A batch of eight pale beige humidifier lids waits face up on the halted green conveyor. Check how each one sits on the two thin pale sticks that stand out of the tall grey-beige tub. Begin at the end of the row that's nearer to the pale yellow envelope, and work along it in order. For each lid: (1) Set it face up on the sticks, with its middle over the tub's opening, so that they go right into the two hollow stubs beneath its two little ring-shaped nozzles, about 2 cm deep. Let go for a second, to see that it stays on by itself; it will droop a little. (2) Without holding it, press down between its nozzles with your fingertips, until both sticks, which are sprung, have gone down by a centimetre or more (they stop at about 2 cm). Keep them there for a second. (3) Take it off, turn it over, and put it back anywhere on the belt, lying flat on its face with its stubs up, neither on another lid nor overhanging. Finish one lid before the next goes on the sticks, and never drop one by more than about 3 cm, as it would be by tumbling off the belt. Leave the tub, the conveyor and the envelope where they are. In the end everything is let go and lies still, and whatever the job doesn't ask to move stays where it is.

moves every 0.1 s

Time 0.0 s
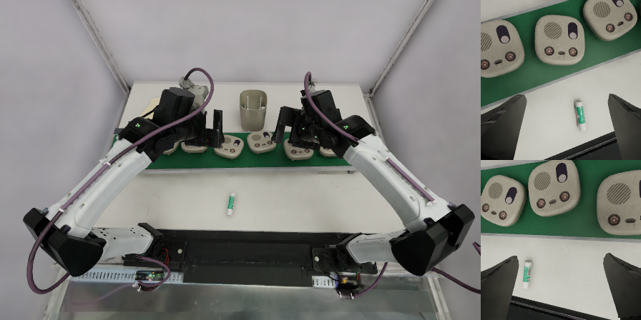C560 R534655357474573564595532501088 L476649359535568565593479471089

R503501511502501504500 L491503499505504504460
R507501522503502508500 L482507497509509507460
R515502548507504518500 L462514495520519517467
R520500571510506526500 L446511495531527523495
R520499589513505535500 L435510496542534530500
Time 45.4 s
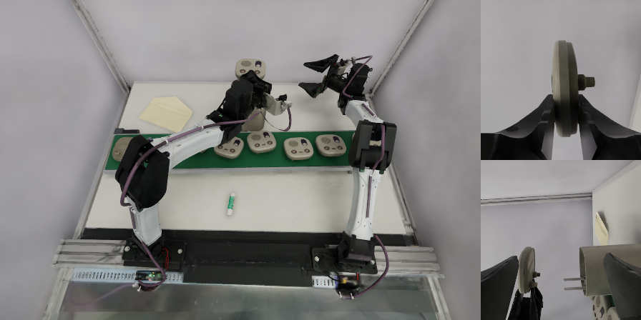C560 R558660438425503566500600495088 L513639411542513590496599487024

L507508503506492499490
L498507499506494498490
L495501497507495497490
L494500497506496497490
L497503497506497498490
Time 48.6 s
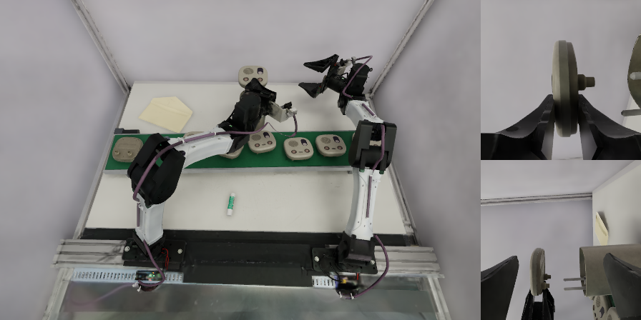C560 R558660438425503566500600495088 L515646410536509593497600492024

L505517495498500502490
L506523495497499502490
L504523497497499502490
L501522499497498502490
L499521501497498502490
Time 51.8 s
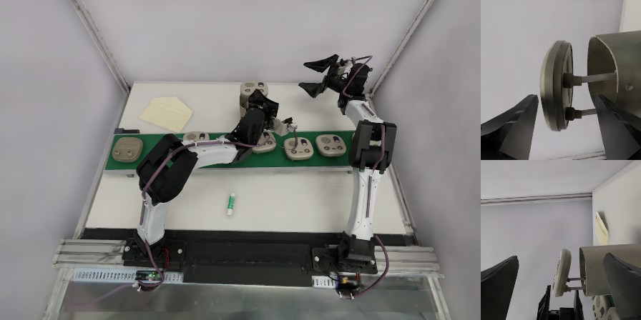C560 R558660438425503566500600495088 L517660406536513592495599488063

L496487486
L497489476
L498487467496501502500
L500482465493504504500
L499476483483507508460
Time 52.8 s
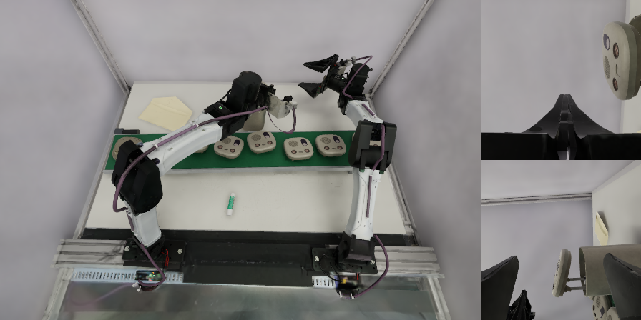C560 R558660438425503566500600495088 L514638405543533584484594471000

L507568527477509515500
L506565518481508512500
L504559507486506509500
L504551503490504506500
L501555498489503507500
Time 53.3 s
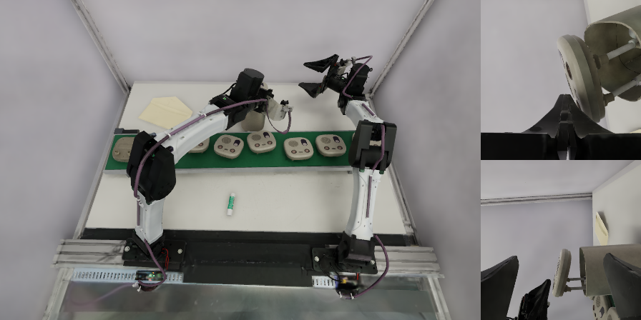C560 R558660438425503566500600495088 L514654409543551575473586457000

L497566494486502509500
L494575491483502510500
L491588487479502512500
L489595483477502514500
L487602480474502515500
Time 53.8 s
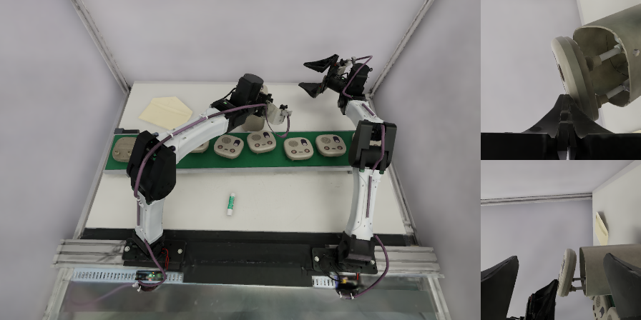C560 R558660438425503566500600495088 L514658409543551574473586457000

L487597481475502515500
L487593481475502515500
L487591482475502515500
L487589482476501515500
L487589482476501515500
L487589482476501515500
L487588482476501515500
L487588482476501515500
L487588482476501515500
L487588482476501515500
L487588482476501515500
L487588482476501515500
L487588482476501515500
L487588482476501515500
L487588482476501515500
L487588482476501515500
L488576484479501513500
L490564486481501511500
L493535491488501506500
L496506496495501502500
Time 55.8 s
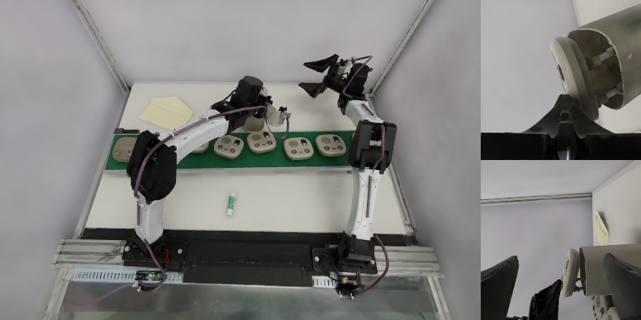C560 R558660438425503566500600495088 L514659409544551574473586457000

L500478500502501497500
L503452504508501493500
L502437503507501493500
L501425501507501493500
L500437477510497490500
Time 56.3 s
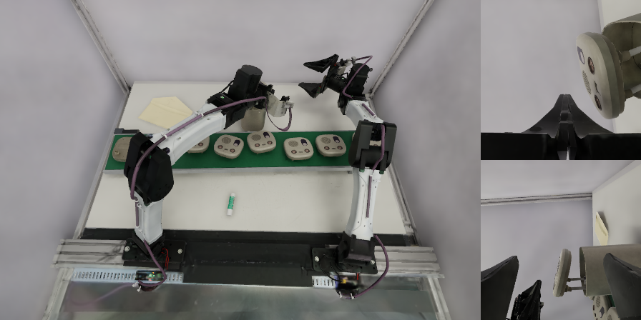C560 R558660438425503566500600495088 L515644409546543577478590463000

L497460453512493486500
L497506450512489487540
L505534461513487486540
L505546490513485488540
L500551508511484490513
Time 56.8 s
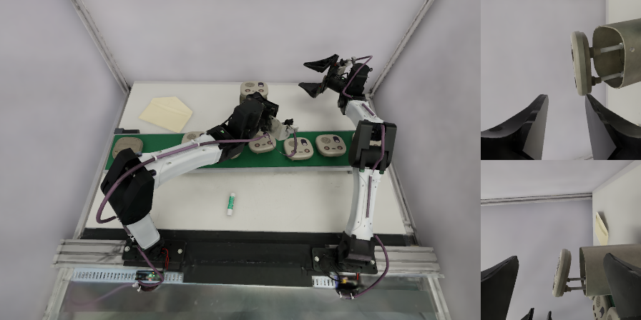C560 R558660438425503566500600495088 L515648391544528585489596474044

L497531520509487492509
L500518522506491493500
L501510523504495494500
L502509523502497496500
L502511520501497498500
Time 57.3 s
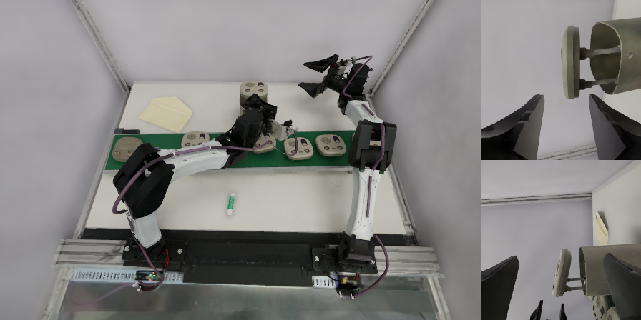C560 R558660438425503566500600495088 L514654396537520590496598480050

L503511516
L505506512
L506502511
L506502510
L505503510
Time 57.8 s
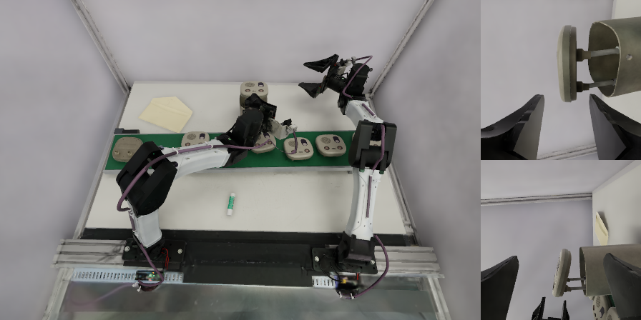C560 R558660438425503566500600495088 L515655397537520591496598480050

L504506515
L502508518
L502506522499500499500
L503504523
L505503521
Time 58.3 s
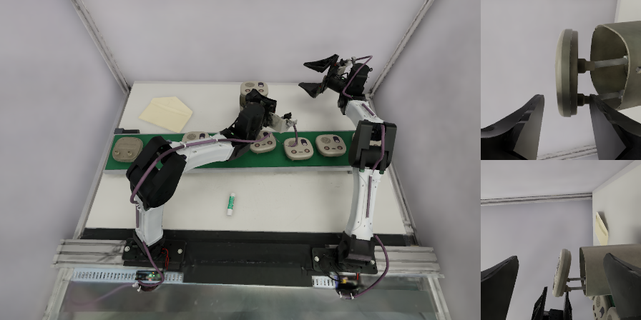C560 R558660438425503566500600495088 L515656405534519592498598480050

L505505520499503499500
L505507512499504500500
L505506506499504501500
L505504501499503501462
L505502499499503500462
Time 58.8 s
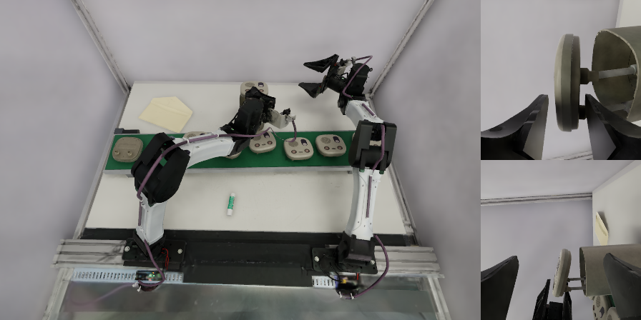C560 R558660438425503566500600495088 L515658409535520591498598480033

L505502499499502500471
L504500499500502500489
L504500499500502500489
L504500499500502500489
L504500499
L504500499
L504492499502502498490
L503484499503502496490
L503471498507502493490
L502459498510502490490
L502453497512502490490
L501448497514501491490
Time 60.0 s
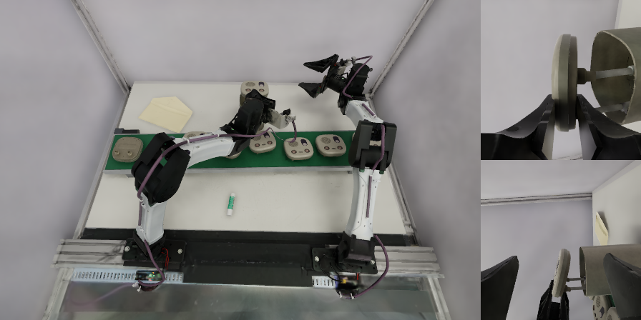C560 R558660438425503566500600495088 L515658409536519591498598480024

L500448497514501491490
L500449497513501491490
L498453497512500492490
L498456497511500492490
L498456497511500492490
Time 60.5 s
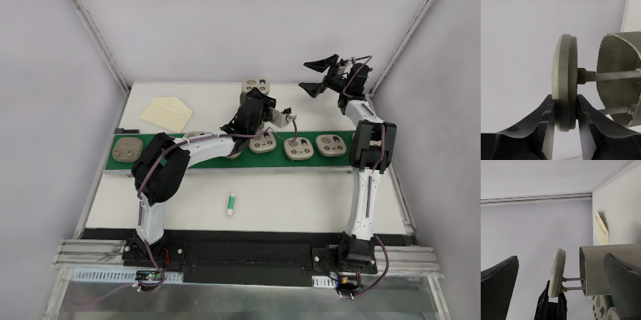C560 R558660438425503566500600495088 L516656409537516591500598483024

L497456497511500492490
L497459497510500493490
L496462497508500493490
L496471497506499495490
L496490499
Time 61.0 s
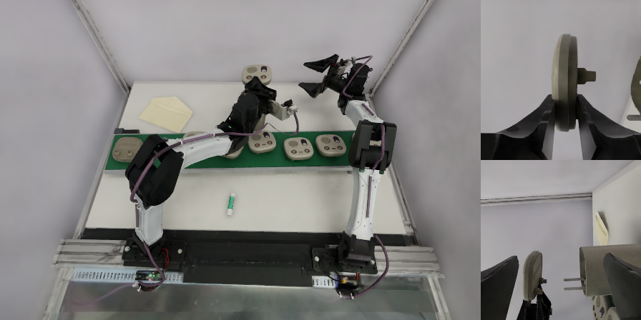C560 R558660438425503566500600495088 L516641408539501592509599495024

L499509501498498502490
L499523503495498504490
L500525503494499505490
L500524503494499505490
L500523503495499504490
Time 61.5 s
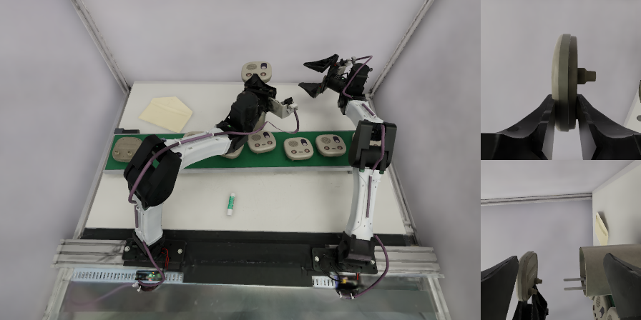C560 R558660438425503566500600495088 L515640408539501592509600495024

L501520502496499503490
L501516502497499502490
L501513501497500502490
L500507501
L499502500
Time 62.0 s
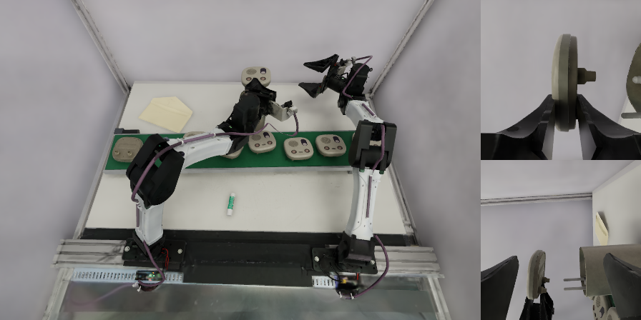C560 R558660438425503566500600495088 L515645409538506592505600492024

hold
hold
hold
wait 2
L491496495496497492490
L482494490492494485490
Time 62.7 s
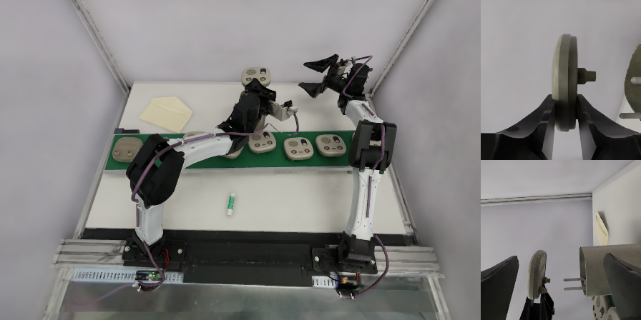C560 R558660438425503566500600495088 L515645409538507592508599490024

L461489480484488470490
L442480471478482457490
L426470463476475443490
L418467462476470435490
L414482462477466432490
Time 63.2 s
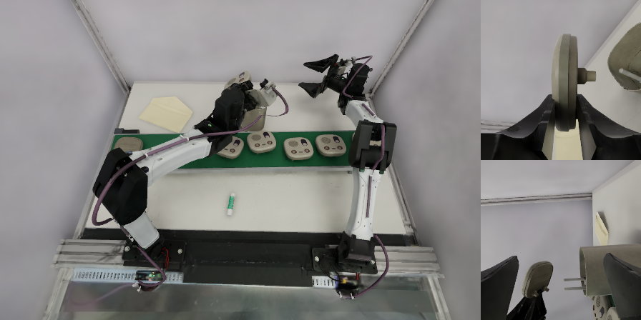C560 R558660438425503566500600495088 L496637398524513596561576475024

L415503463475465432490
L419523462476465433490
L423531462478464433490
L424534460482462432490
L426532460486460432490
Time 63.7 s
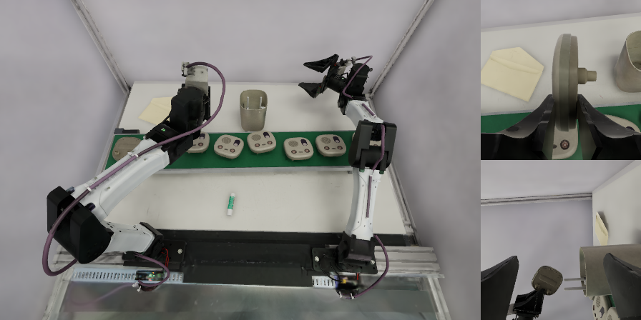C560 R558660438425503566500600495088 L465640386498527596600502502024

L427535460491459432490
L428538460494457432490
L431544461498456433490
L435547462501456434490
L441551465504457437490
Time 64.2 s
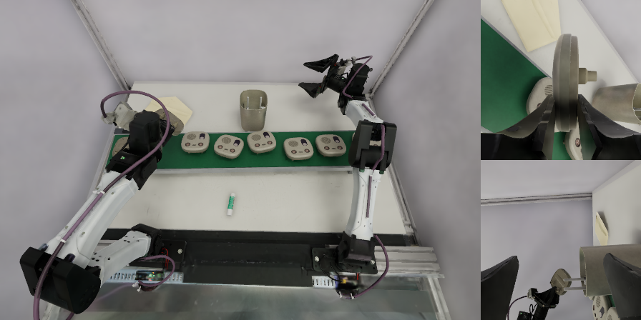C560 R558660438425503566500600495088 L434653370473541587558434549024

L444553468506458440490
L462547487505468454490
L479540505504479467490
L496527516503490481490
L503517520504496489490
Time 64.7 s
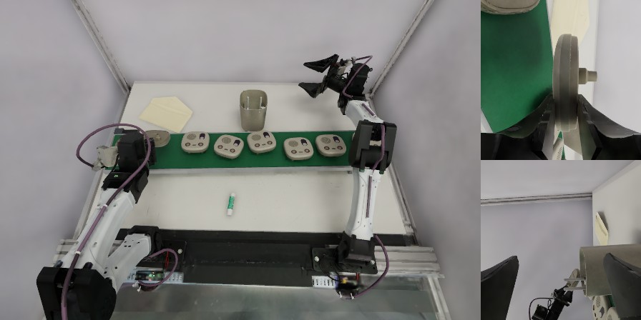C560 R558660438425503566500600495088 L421671366465553577504418558024

L502509518504498495490
L500502517505499497490
L499499513504499499490
L499501508
L497500503
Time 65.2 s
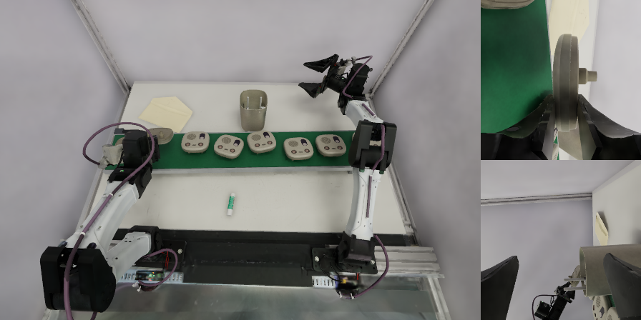C560 R558660438425503566500600495088 L422673370466552579501417555024

L497501502
L497502501
L497503500
L497503500
L498503500
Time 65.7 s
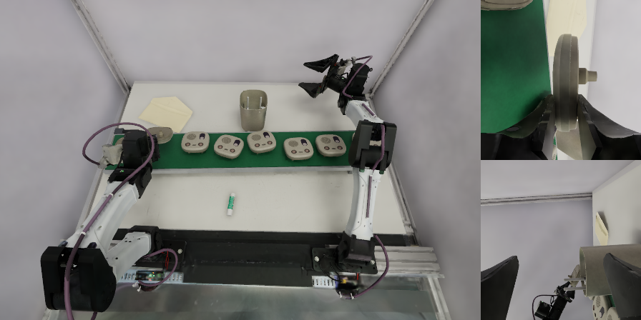C560 R558660438425503566500600495088 L422673370466551579501416555024

L499502500
hold
hold
hold
L500508500
L500517500
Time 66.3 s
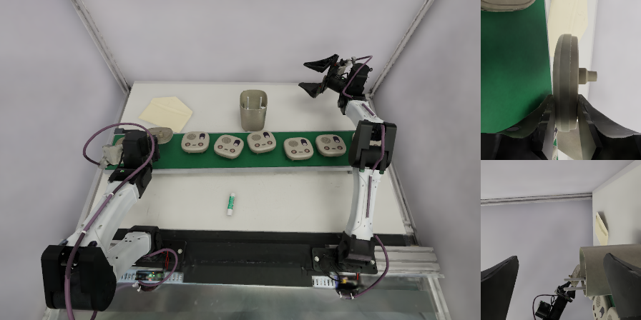C560 R558660438425503566500600495088 L422673371466551579501416555024

L500526500501499500490
L500529501
L500521502503499500522
L500511503505499500522
L500508500504500500519
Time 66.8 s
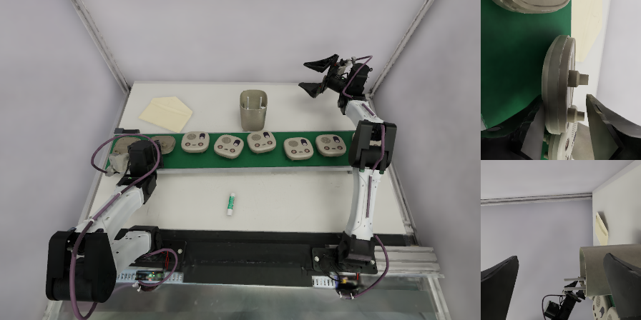C560 R558660438425503566500600495088 L422684370466551579499416554044

L500510497
L500509492
L500508489
L501505480
L501501474
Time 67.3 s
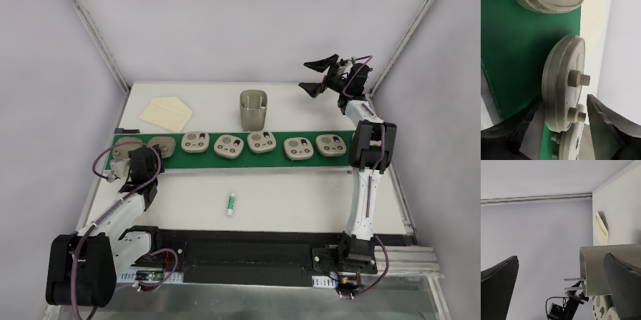C560 R558660438425503566500600495088 L421686367466549580499414552045

L504497473497504506500
L507500474493507512500
L516502479485517528500
L524502483480526543500
L527498487477532556500
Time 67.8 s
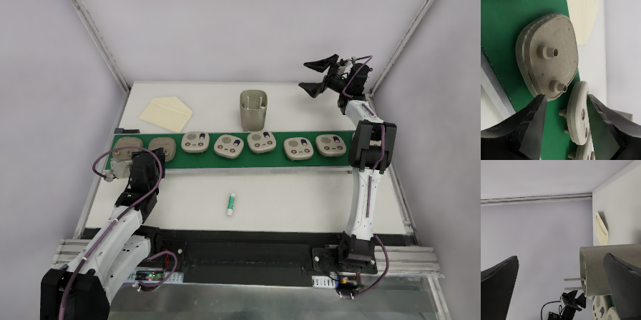C560 R558660438425503566500600495088 L426682361469544584518416551045

L526487491479535563500
L522486493481535568500
L518489492483535572500
L515495491484534574500
L514494492486534575500
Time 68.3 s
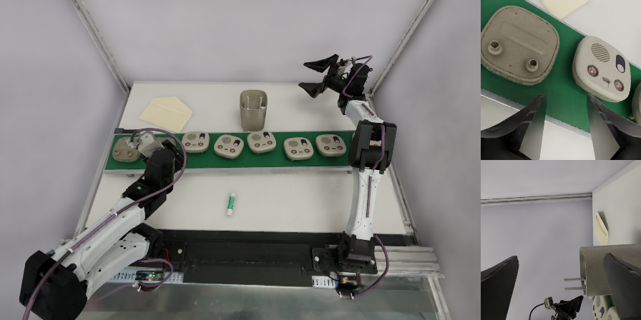C560 R558660438425503566500600495088 L441677360480539590590471533045

L513491495490533575500
L513486498493533575500
L512486500497532575500
L512488501499531575500
L511492501501530575500
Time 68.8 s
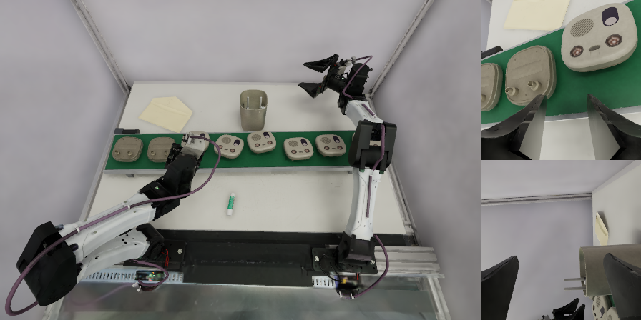C560 R558660438425503566500600495088 L451675359490532594585551491045

L510501499501529576500
L508506499502527575500
L509506500504526573500
L514505506505521558500
L520505512505515543500
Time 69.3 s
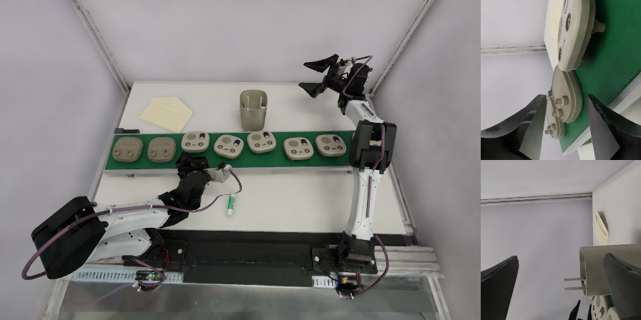C560 R558660438425503566500600495088 L455682359498528596516595473045

L521501515505509525500
L519498513504505513500
L517494511504503505500
L517493511504502501500
L515494509503502501500
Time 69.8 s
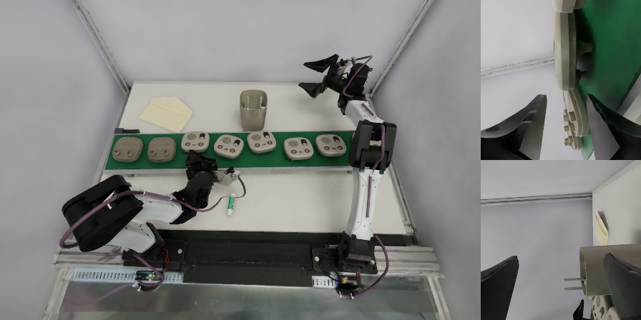C560 R558660438425503566500600495088 L460685363499526597499597474045

L512494506
L509493504
L508493503
L508494503
L507495502
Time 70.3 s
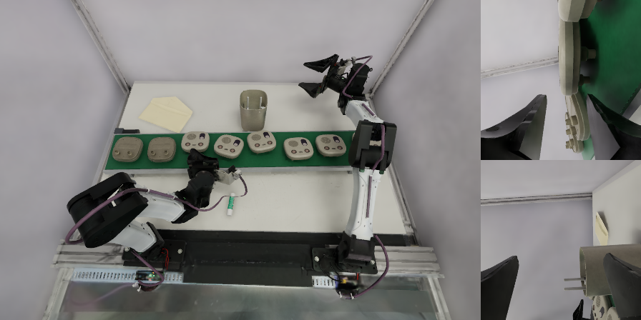C560 R558660438425503566500600495088 L461684364500524597500597476045

L506497502
L503500500
L500502499498500503500
L499503499
L499503500
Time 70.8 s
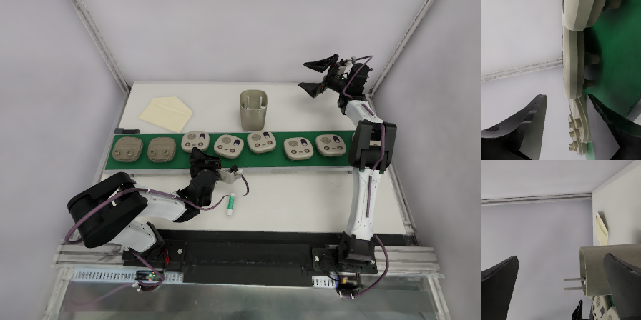C560 R558660438425503566500600495088 L463683364500524597498597476045

hold
hold
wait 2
L499505504501500498500
L498511507
L498514512501500497500
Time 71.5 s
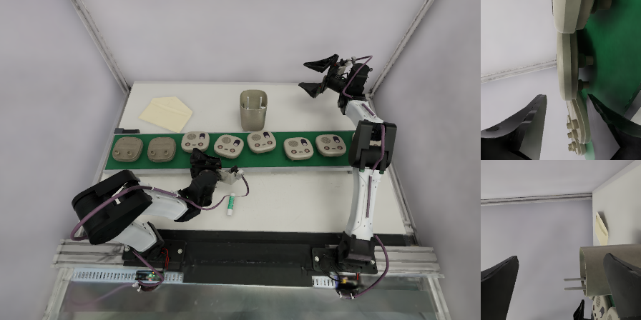C560 R558660438425503566500600495088 L462686365499525597496597475045

L497514515501501496500
L496505517502502495500
L498498519503503495500
L499494520503503495500
L500494521502503496500
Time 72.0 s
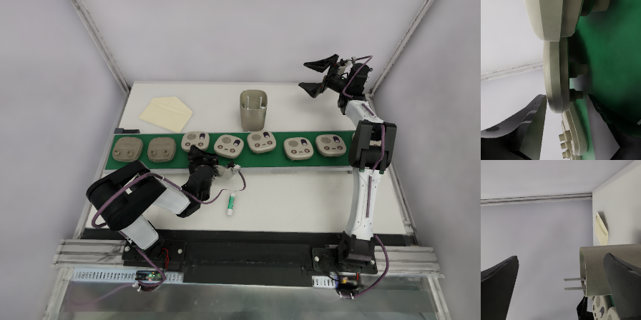C560 R558660438425503566500600495088 L459689370498526597498597474045

L503495515502504497500
L504496509502504498500
L505498504501504498500
L504499502501503498500
L503498502501502498500
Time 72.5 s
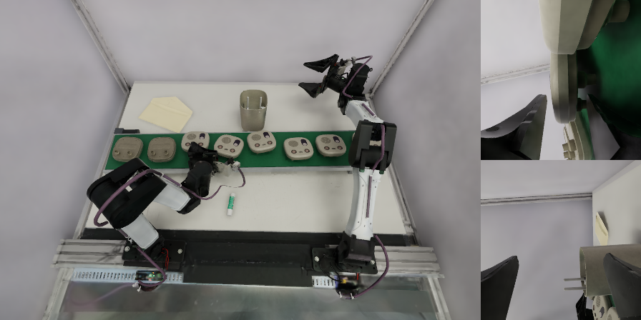C560 R558660438425503566500600495088 L459688373500525597499597475045

L502498502
L501498502
L501498502
L500499501
hold
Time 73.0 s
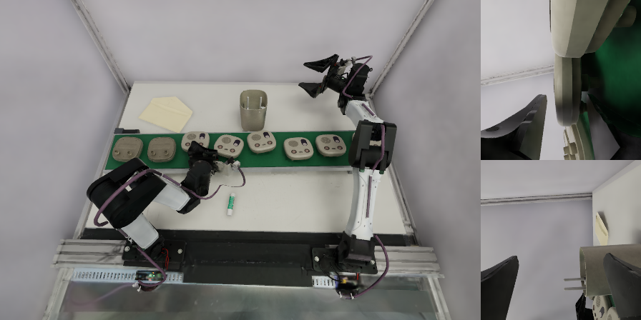C560 R558660438425503566500600495088 L460688374502524597500597476045

hold
hold
hold
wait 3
L499500499500500500467
L499500499500500500467
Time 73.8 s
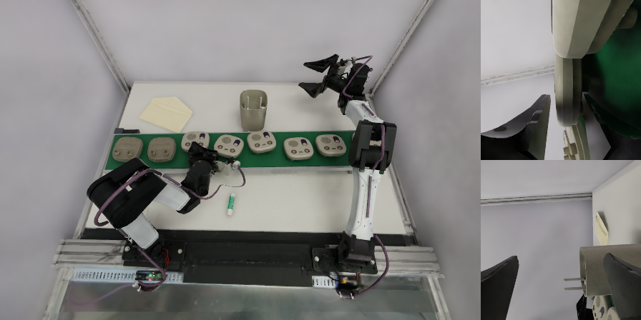C560 R558660438425503566500600495088 L460688374502524597500597476030

L499499499500500500476
L499499499500500500489
L499488499500500500489
L499477499500500500489
L502459505
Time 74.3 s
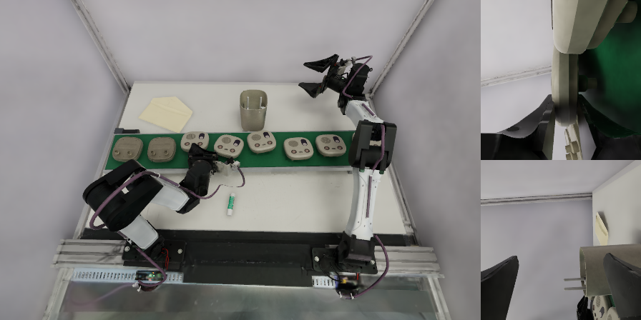C560 R558660438425503566500600495088 L460686373501526597499597474023

L506441512502500499490
L518429528505501499490
L526428537505501501490
L536435543503502504490
L543440545502502505490
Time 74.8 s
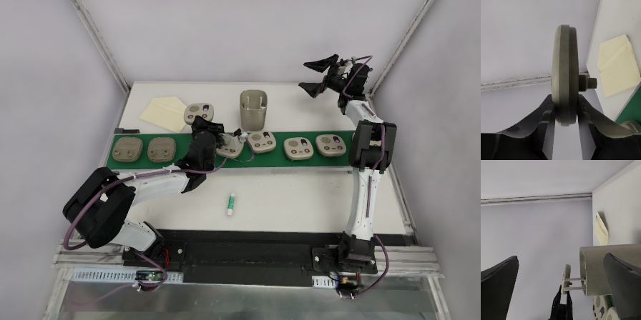C560 R558660438425503566500600495088 L468659386502517599504599483023

L550447544502503506490
L555451542502503506490
L562454539503503505490
L568454537504502504490
L572457533505502503490
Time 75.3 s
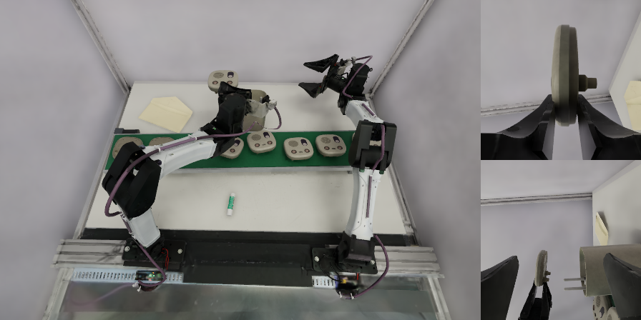C560 R558660438425503566500600495088 L491641406505512599501599488023

L571460531504501503490
L559477520503500503490
L548492511502499504490
L528510498501498504490
L516517492501498503490
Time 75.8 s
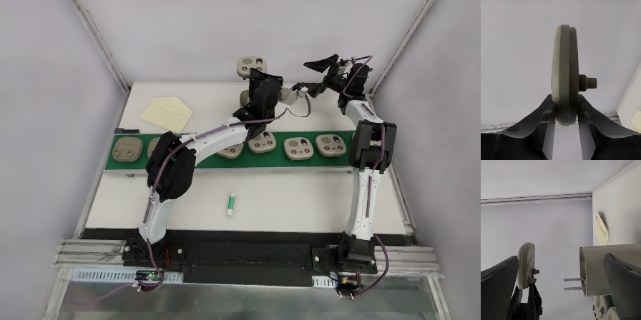C560 R558660438425503566500600495088 L513640414506510599497600490023

L507513490
L503506490503498499490
L503505490503499498490
L504506490503499498490
L504505491
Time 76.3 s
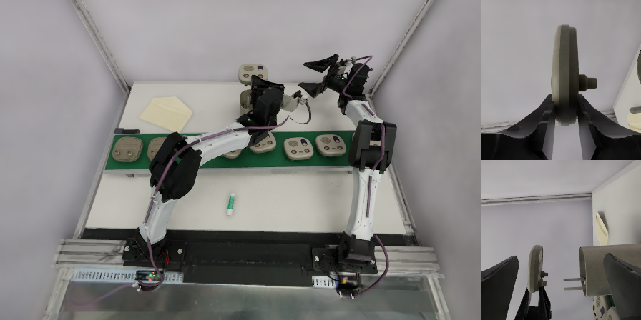C560 R558660438425503566500600495088 L514645413505510599496599490023

L504501493
L503497494
L502497495
L502497495
L502497494
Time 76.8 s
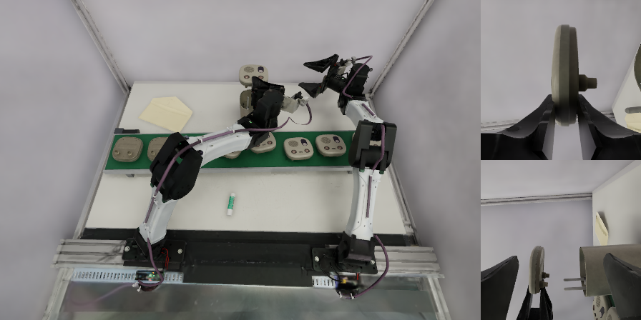C560 R558660438425503566500600495088 L514645412505509600497600492023

L502498495
L502498496
L501497498
L499497499
L498498500
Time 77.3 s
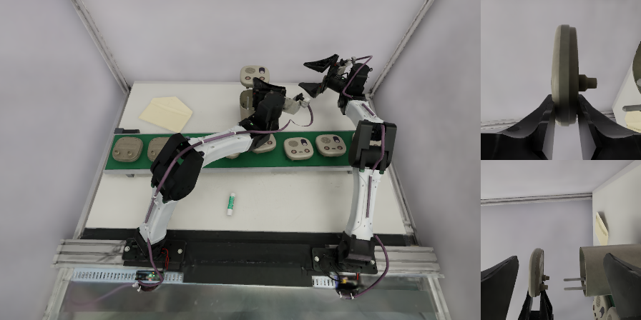C560 R558660438425503566500600495088 L515645411505508600497600492023

L499498500
L499498500
L499498500
L499498500
L499498500
L499498500
L499498500
L500498500
L500498500
L500498499
L500498500
L500498500
L500498500
L500498499
L501505498
L501512497501499500490
L501519496502499500490
L501522495503498500490
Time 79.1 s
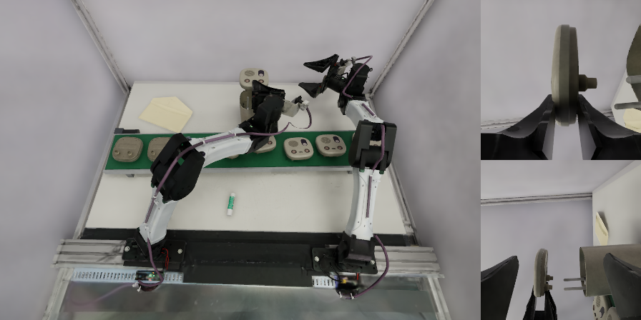C560 R558660438425503566500600495088 L514648410505508600497600492023

L502517496503499500490
L503512498
L503509500
L502510501
L502511501
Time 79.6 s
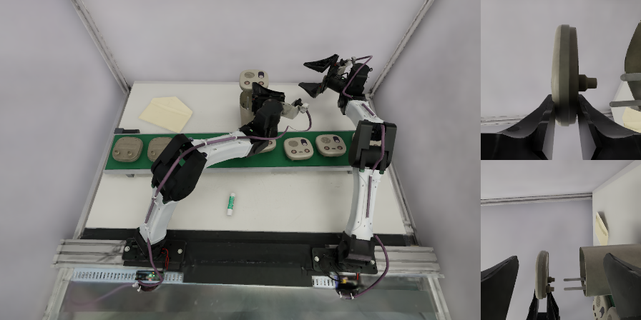C560 R558660438425503566500600495088 L514648409504505600498600495023

L502512501
L503513501
L503513501
L502513501
L501511500
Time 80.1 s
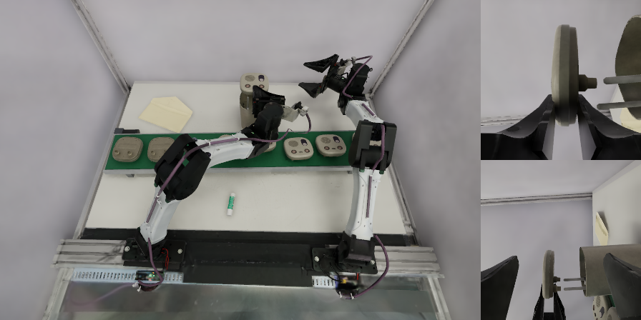C560 R558660438425503566500600495088 L515653409504506600496600494023

L500510500
L500511500
L500515500
L500520500
L500514501
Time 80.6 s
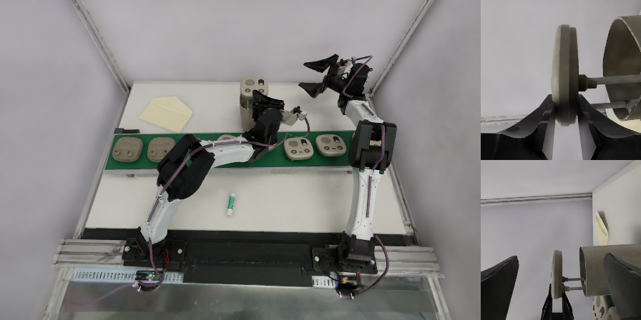C560 R558660438425503566500600495088 L515658409504505600497600495023

L499503501
L499497501
hold
hold
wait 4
L500498500499500500540
